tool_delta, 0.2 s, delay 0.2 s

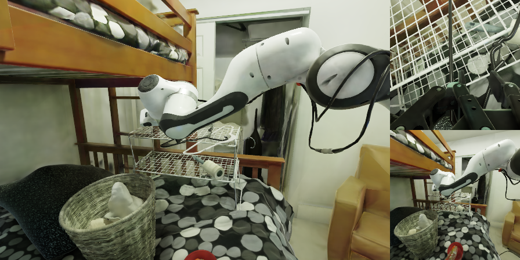R -88 216 810, 14 67 73, 76 39 -52, 36. Camera 590, 0 22 98, 100 0 0

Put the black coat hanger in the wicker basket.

R498480502504501496499
